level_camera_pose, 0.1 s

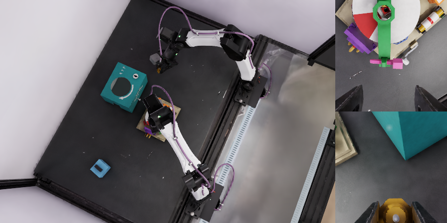R -32 1294 510, -50 71 -50, -58 15 80, 25. L -22 1181 205, -3 100 5, 95 1 32, 44. Camera 1369, 0 98 22, 100 0 0
R492824377450571450442515580025 L494795301497600505595501532044

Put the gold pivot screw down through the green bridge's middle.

R496815371454566441456540580000 L495788300489598517593504538044
